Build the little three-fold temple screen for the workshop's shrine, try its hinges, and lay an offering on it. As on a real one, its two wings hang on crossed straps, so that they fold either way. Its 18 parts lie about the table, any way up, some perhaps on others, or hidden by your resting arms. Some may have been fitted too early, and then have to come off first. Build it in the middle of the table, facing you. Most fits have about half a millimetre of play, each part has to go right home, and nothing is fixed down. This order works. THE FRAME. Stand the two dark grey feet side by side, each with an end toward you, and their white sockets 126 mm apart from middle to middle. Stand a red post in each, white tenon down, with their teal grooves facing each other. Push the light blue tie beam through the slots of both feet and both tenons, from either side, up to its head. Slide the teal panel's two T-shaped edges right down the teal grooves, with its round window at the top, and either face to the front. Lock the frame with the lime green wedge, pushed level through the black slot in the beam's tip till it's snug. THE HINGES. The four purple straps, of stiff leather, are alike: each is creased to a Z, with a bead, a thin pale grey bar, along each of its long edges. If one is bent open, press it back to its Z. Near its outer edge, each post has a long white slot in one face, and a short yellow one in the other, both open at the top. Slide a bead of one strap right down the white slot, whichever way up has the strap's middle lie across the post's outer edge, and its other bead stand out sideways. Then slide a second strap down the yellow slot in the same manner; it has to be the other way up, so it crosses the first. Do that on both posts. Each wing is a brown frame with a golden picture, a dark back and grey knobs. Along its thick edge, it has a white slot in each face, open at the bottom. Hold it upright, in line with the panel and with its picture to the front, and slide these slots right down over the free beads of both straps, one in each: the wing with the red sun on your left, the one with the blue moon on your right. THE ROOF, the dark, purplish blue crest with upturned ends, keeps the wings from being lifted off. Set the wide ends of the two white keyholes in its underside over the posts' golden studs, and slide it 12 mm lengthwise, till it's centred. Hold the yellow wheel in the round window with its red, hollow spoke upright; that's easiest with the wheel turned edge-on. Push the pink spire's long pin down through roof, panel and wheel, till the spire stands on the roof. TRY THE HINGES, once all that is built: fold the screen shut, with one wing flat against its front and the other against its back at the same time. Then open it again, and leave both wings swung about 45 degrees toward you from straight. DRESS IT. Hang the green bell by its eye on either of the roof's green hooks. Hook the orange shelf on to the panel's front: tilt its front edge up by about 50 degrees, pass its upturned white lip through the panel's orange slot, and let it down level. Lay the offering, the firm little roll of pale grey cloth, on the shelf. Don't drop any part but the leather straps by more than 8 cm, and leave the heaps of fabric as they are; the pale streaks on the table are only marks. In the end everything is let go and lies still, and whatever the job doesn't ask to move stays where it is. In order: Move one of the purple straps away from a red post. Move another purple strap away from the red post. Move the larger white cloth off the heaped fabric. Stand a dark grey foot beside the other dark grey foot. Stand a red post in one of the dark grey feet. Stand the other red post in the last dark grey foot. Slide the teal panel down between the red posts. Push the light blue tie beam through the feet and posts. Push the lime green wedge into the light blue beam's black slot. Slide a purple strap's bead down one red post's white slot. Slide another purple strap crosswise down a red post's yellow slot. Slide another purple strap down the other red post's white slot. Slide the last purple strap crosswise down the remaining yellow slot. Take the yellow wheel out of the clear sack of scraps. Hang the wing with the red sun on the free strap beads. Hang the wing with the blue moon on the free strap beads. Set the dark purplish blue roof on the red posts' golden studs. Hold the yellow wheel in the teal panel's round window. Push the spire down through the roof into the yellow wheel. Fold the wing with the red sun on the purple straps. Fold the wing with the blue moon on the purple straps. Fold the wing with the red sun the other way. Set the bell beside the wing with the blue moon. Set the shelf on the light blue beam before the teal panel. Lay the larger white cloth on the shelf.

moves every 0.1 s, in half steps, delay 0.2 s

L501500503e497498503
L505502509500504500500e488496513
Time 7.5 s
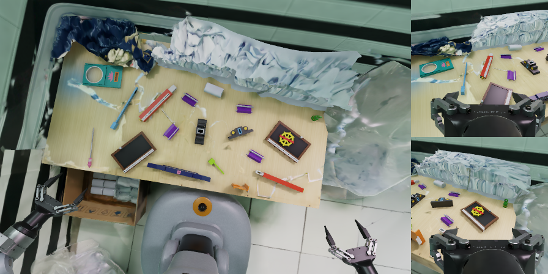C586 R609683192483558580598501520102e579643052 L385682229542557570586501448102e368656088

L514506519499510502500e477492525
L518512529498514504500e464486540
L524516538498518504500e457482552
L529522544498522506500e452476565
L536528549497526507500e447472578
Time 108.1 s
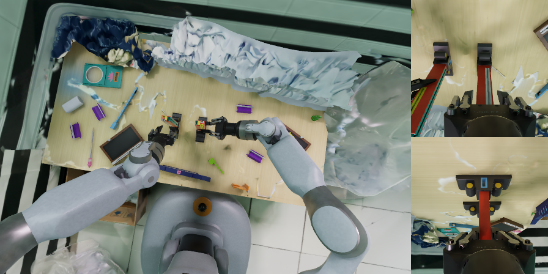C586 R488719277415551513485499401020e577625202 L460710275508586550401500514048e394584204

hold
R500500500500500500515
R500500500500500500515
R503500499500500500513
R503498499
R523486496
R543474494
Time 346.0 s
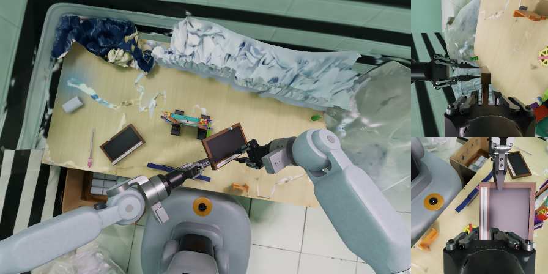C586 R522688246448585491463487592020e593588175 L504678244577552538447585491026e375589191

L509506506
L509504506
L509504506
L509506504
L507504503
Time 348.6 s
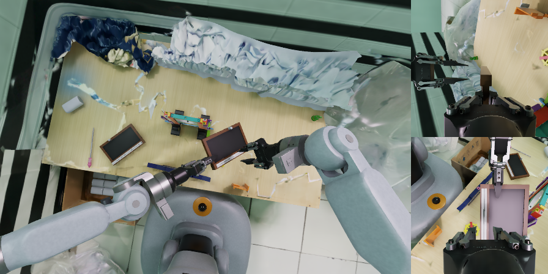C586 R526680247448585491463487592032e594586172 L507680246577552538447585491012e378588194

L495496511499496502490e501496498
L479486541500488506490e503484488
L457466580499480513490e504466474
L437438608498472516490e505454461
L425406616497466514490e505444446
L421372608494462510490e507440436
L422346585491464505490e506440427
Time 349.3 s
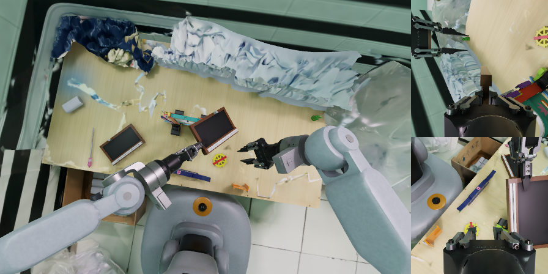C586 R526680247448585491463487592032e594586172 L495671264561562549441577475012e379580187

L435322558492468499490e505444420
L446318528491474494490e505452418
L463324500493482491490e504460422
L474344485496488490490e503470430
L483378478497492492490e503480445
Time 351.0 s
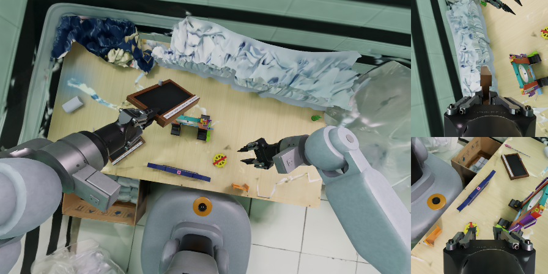C586 R526680247448585491463487592032e594586172 L466629277534584543460554426012e393561169

L411590544451464525490e631500598
L438566535457470526490e631516597
L462546530467476523490e623530585
L488530523476484521490e607534567
L500518517484492517490e582532548
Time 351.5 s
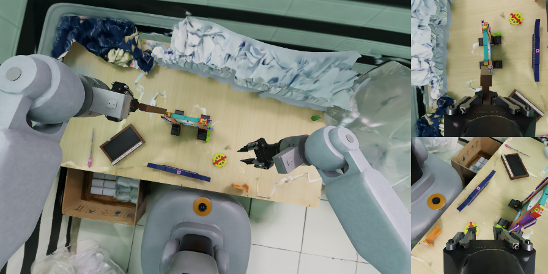C586 R526680247448585491463487592032e594586172 L450651285508599507478509403012e421561190

L505508513492496510490e549522529
L499502508e519510512
L497500503
hold
hold
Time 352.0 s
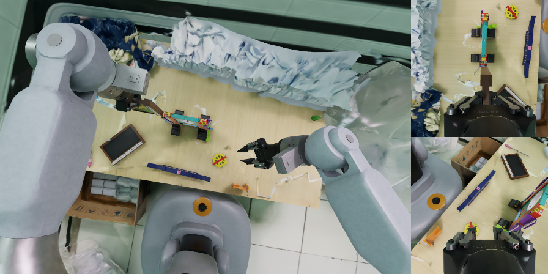C586 R526680247448585491463487592032e594586173 L450654287500600499482499402012e435566199

hold
R493502506503502499500e497498503
R470502520507504494500e485492511
R437506537512506487500e466482525
R406508550520508482500e449474535
R392510558529508477500e437470539
R384506556536506476500e426470539
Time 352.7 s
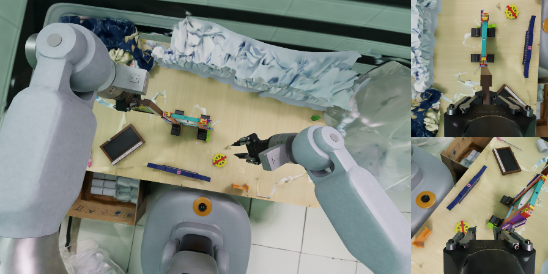C586 R517681256455589503469481593032e587583176 L450654287500600499482499402012e435566199

R378500556543502474500e419470540
R380494551547500474500e413474538
R384484541548496477500e414476532
R393474525547492480500e420482526
R407470516541490484500e433486520
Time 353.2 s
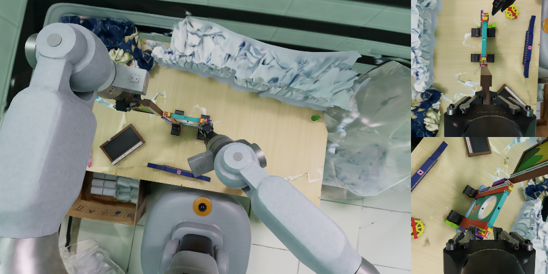C586 R489679273477588543467452581032e569577185 L450654287500600499482499402012e435566199

R425474504532490489500e447490513
R452484500520494493500e467494508
R478496495508496497500e485498505
R492500499
hold
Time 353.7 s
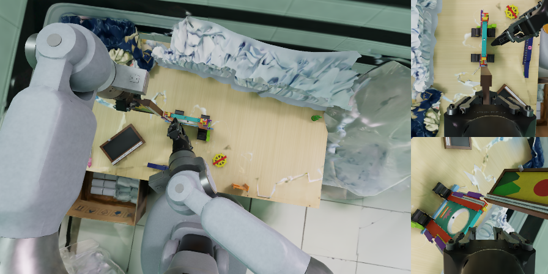C586 R474673276482576562458437565032e557574189 L450654287500600499482499402012e435566199

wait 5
L502500501
L502502501
L502504501e472502504
L502506501e465504505
L507508499
L505508498
L501508498
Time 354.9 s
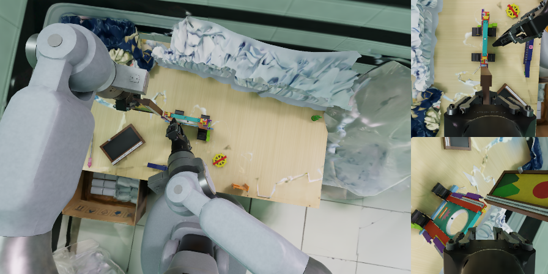C586 R474673276481576562458437565032e557574189 L451654287499600500482500402012e431566200

L500508500e474504505
L500508500e470506505
L507508499
L505510498
L501510498
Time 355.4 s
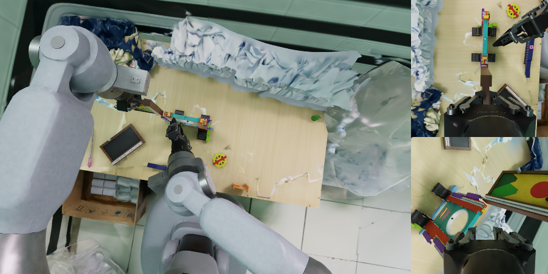C586 R474673276481576562458437565032e557574189 L450655287499600500482500402012e428567200

L501506498
Le485502500
Le485502500
hold
hold
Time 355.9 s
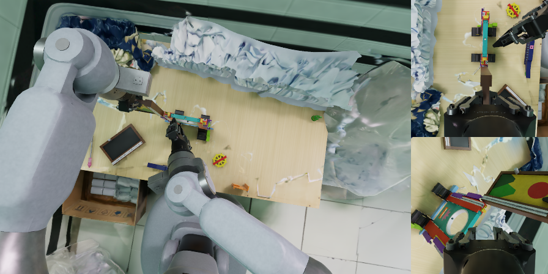C586 R474673276481576562458437565032e557574189 L451656287499600500482500402012e427568201

hold
hold
hold
hold
hold
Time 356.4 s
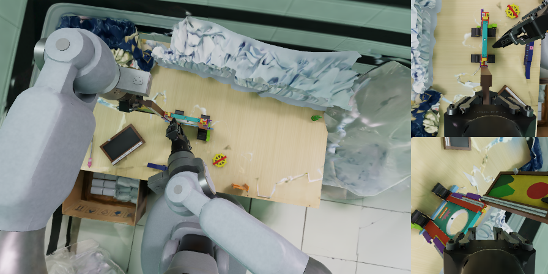C586 R474673276481576562458437565032e557574189 L451657287499600499482499402012e426568201

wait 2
L497500501
hold
L499512502
L499522502
L498530499e482510508
L498528499e479510509
L504528500
L504528500
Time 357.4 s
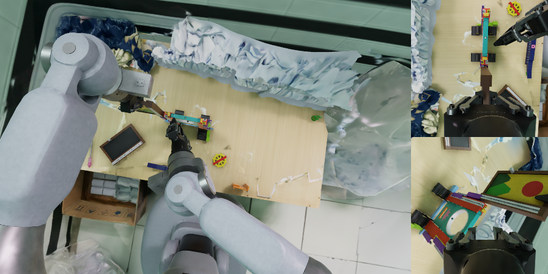C586 R474673276481576562458437565032e557574189 L450662288499600500482499402012e424569202

L500530500
L500530500
L500526500
L498522499e484508507
L498518499e483508506
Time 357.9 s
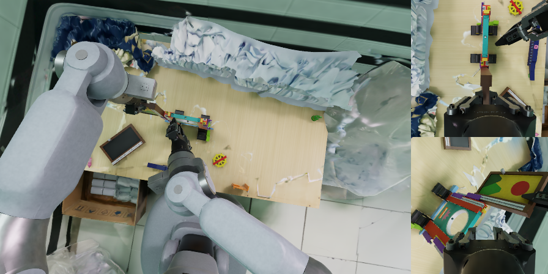C586 R474673276481576562458437565032e557574189 L451669288500600499482499402012e423571204

L503512499
L503508499
L502508501
L502510501
L500512500
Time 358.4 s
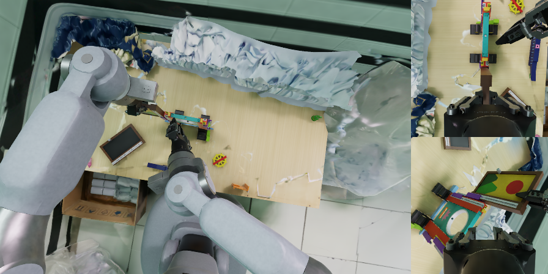C586 R474673276481576562458437565032e557574189 L450672287499600499482499402012e421573205

L500510500
L500508500
L500504500e488506504
Le488504502
hold
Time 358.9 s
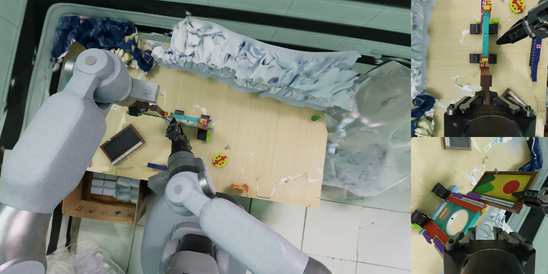C586 R474673276481576562458437565032e557574189 L450674288499600500482499402012e421573205

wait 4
L502504501
L502508501
L502508501500502500490
hold
hold
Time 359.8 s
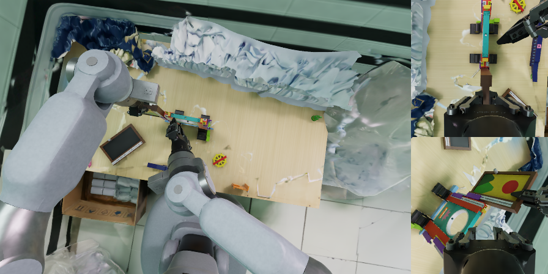C586 R474673276481576562458437565032e557574189 L451675287500600499481499402012e420574206

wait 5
L500502500
L500504500
L500506500
L500506500
L498506499
L498506499
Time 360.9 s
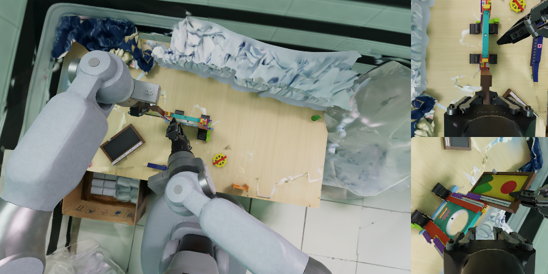C586 R474673276481576562458437565032e557574189 L451676288499600499481499402012e420574206

L498506499
hold
Le490506503
Le490504503
hold
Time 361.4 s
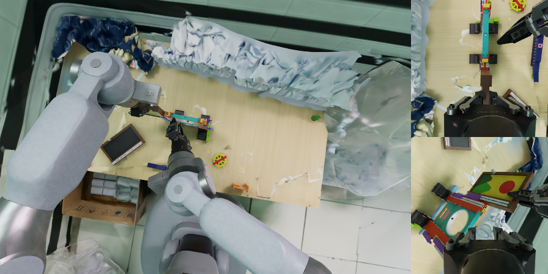C586 R474673276481576562458437565032e557574189 L451677288499600500480500402012e419575207

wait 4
L500502500
L500514500
L499524502
L500530500
L500528500
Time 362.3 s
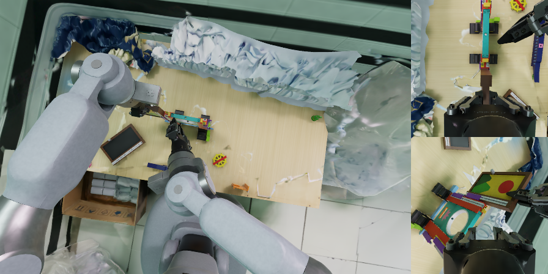C586 R474673276481576562458437565032e557574189 L451679288500600499481499402012e418576207

L500528500
L500528500
L498530499
L498530499
L498530499
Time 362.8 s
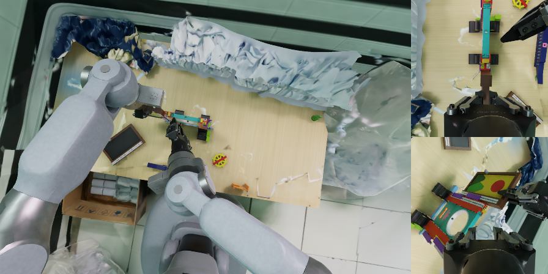C586 R474673276481576562458437565032e557574189 L451686288500600500481499402012e418578209

L500528500e489518511
L500528500e487518512
L502526501
L500518500
L500512500
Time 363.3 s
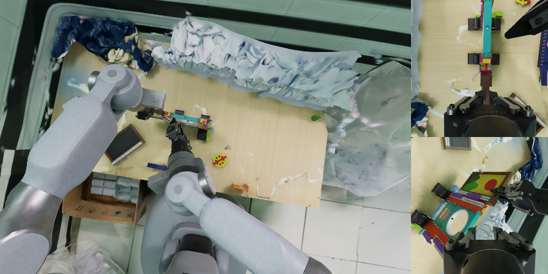C586 R474673276481576562458437565032e557574189 L451693288499600499481499402012e416581211

L500512500
L500512500
L500512500
L500510500
L500508500
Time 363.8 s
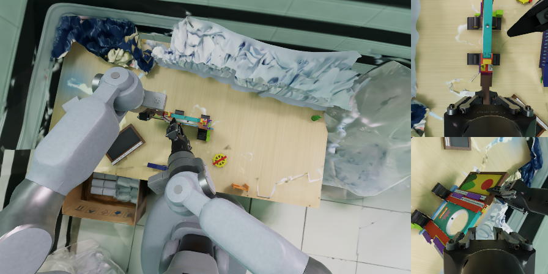C586 R474673276481576562458437565032e557574189 L451696288500600499481499402012e416583212

L500506500e490510504
L499506502e488512504
L502506501
L502504501
hold
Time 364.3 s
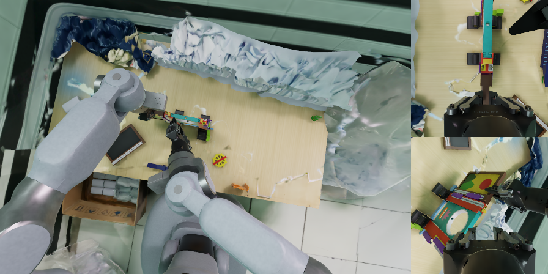C586 R474673276481576562458437565032e557574189 L451698287499600499481499402012e415584213

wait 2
L500500500500500500515
L499500502500500500515
L499498502500500500512
L499496502
L500472500
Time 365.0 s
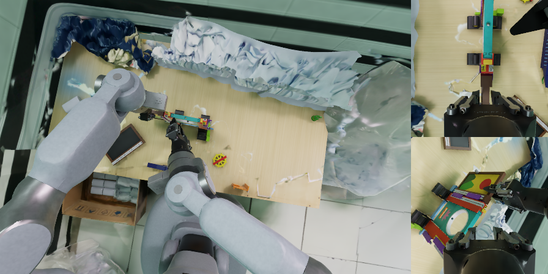C586 R474673276481576562458437565032e557574189 L451698288500600499481499402025e415584213

L500448500
L500434504
L503436503
L503462503
L503484503
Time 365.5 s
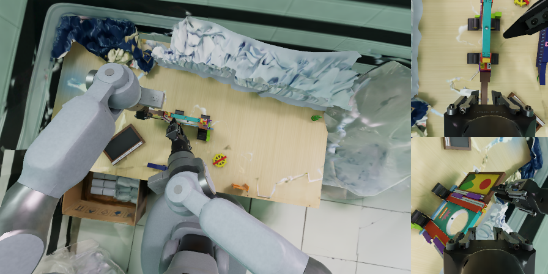C586 R474673276481576562458437565032e557574189 L450687287499600499481499402025e415581211

hold
hold
R506494511498500504500e510502497
R522478546500502517500e536510495
R553456588502506533500e569522489
R588444613503510540500e588532484
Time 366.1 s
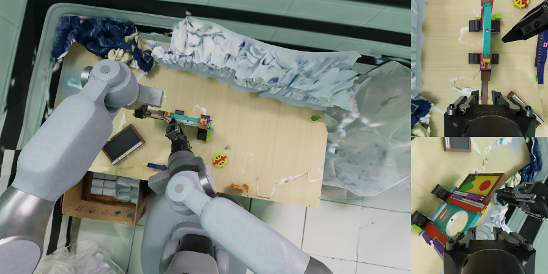C586 R474672279476575561460435565032e561576188 L451686288500600499481499402025e415580210

R609442614505512541500e590536480
R610452596507512535500e577534480
R583470562506508522500e551524486
R540490525501504509500e522512494
R510498506
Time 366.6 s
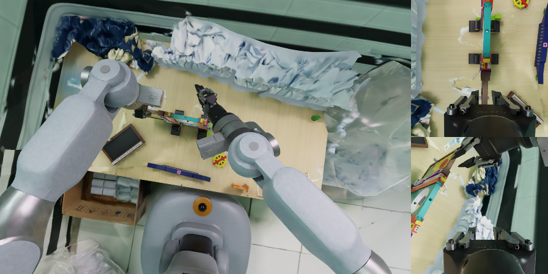C586 R495660302459562567487424563032e577582185 L451685288499600499481499402025e415580210

hold
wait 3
L492496488500488494500e480490485
L477490460504462480500e435470452
L459488436503444471500e399462424
L461492432498456480500e415472433
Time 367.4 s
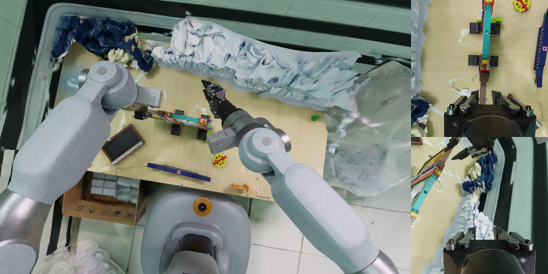C586 R496659303458562567488424563032e579583184 L450684285507600502494502400025e411578207

L482500460497482492500e462488467
L501502487
hold
hold
hold
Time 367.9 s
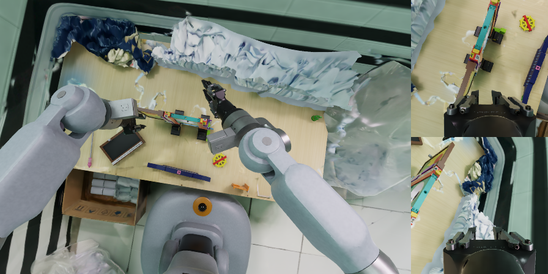C586 R496659303458562567488424563032e579583184 L445683277516599503513500401025e399574197

L496508500e498500499
L488530497502494501500e497504501
L478560491500488500500e496506505
L463588479497482501500e494512509
L448610468498476504500e492514510
L435620452498472506500e492516510
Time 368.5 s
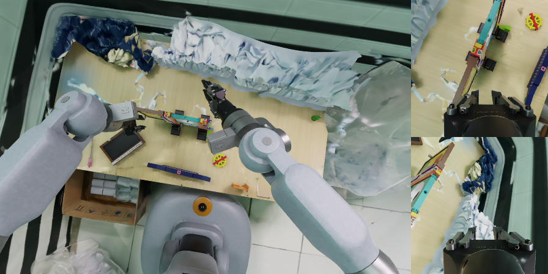C586 R496659303458562567488424563032e579583184 L441693277516599506522502402025e398575198

L423624439496470509500e492516510
L413620428495470513500e491518511
L408608417494470515500e492516510
L410592414496470516500e493514508
L419574417496476516500e493512506
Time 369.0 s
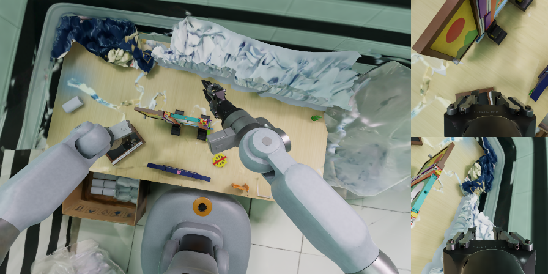C586 R496659303458562567488424563032e579583184 L422722264505599509548506412025e396578201

L438554429495482513500e495510507
L462532454495490507500e497506503
L485512479e499504502
L497504497
hold
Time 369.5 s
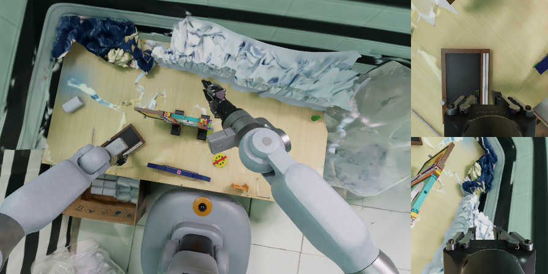C586 R496659303458562567488424563032e579583184 L408734251495600507559508420025e395581202

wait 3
L501508503500500500507
L499516502500498500507
L499522502500498500505
L499522502e522508520
L500520500e525506519
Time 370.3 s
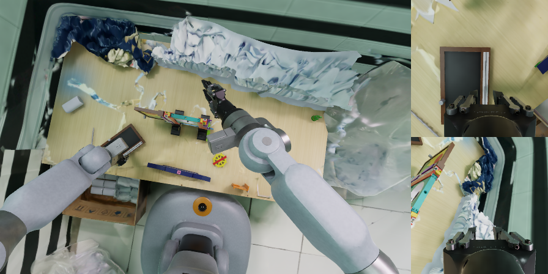C586 R496659303458562567488424563032e579583184 L408737251495600507559508420032e396582203

L494512498
L494510498
L497510501
L497512501
L499510502
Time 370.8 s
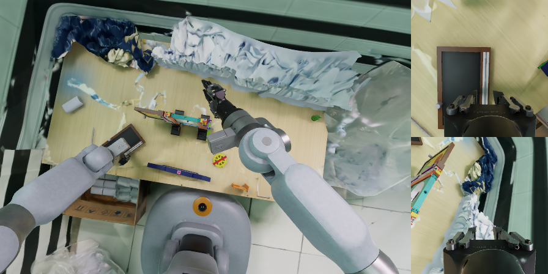C586 R496659303458562567488424563032e579583184 L408740251495600506560508420032e398584206

L499510502
L500510500
L500508500e510502506
L500504500500500500468e511500505
L496500498499502502468
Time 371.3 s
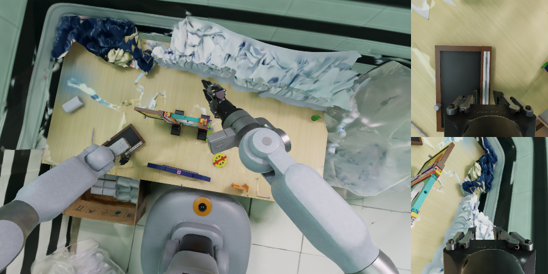C586 R496659303458562567488424563032e579583184 L408743251496600507560508420032e399585208

L496500498500500500480
L498500499500500500481
L499500497500500500481
L498500499500500500481
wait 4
L507482503e507488494
L529436509e523454475
L552380517500504500490e543416448
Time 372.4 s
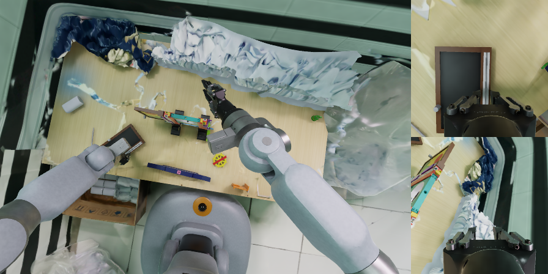C586 R496659303458562567488424563032e579583184 L408742251495600506560508420020e402582205

L560344516e553394422
L554338505e553396407
L540362492504498500490e546414409
L523410490e529446434
L507462494e511478472
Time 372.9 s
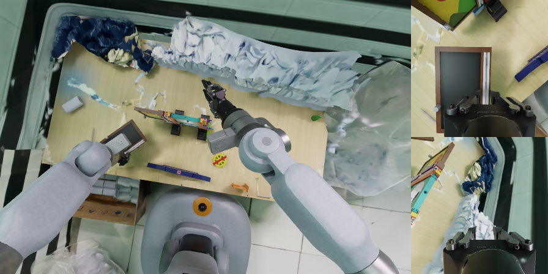C586 R496659303458562567488424563032e579583184 L421708252496600506559507420020e410565193

L501492498
hold
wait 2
L547512474490514503490e525502512
L628534418476540505490e564506533
L647542398472548504490e571510538
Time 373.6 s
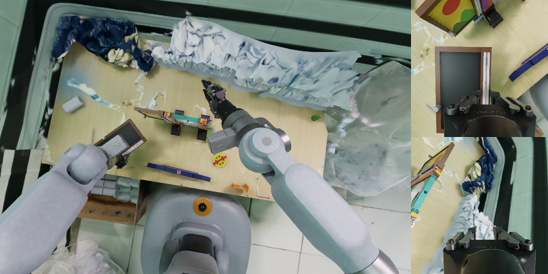C586 R496659303458562567488424563032e579583184 L424703249495600505557507418020e415559187

L579526437484526502490e537508521
L517508485496506500490
hold
hold
hold
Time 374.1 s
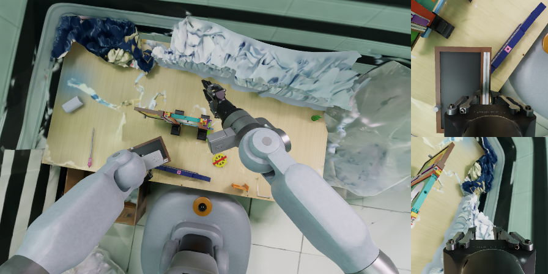C586 R496659303458562567488424563032e579583184 L442709236493600493539497408020e423561192

L514502503500502496490e498504504
L546512508499510487490e491514518
L591522511497520475490e479528535
L633526509494528461490e471544549
L666520507493536449490e463558558
L682506503494540441490e457574564
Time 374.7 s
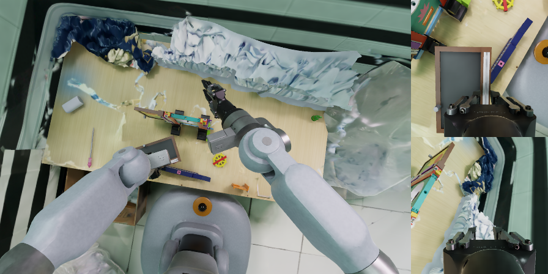C586 R496659303458562567488424563032e579583184 L460712237510599491525489404020e419567198

L688486499494540435490e449586566
L676466496496540431490e447596562
L655448501498540430490e443606555
L621436506502536432490e443610546
L586432518507532434490e441610532
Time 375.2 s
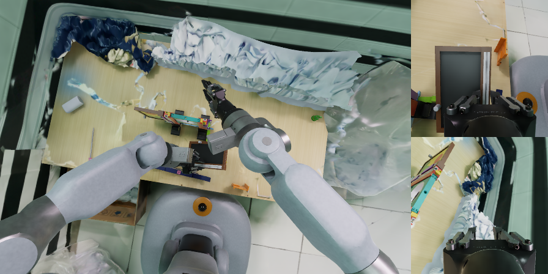C586 R496659303458562567488424563032e579583184 L504706236557578473476484404020e407588212

L548438526511528442490e442608522
L514448534512522449490e446602510
L491462537515516457490e450590501
L474478537516512466490e457578495
L468488530513508473490e464562492
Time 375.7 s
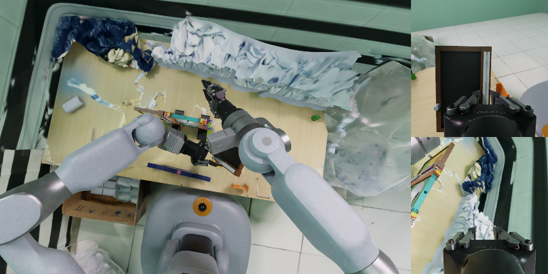C586 R496659303458562567488424563032e579583184 L514692241580547462451513414020e393613218

L472496527511504483490e475544492
L482498517506502490490e485526494
L495494507502502494490e494512498
hold
hold
